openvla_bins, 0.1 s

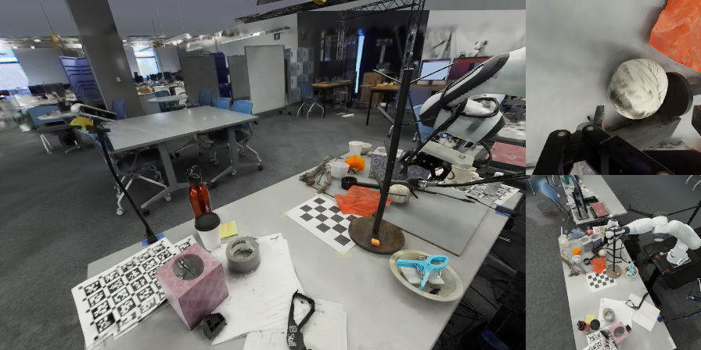R 574 17 821, -20 75 63, -80 -50 34, 87. Camera 542, -7 -89 -45

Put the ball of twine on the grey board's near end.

126 135 137 126 130 125 254
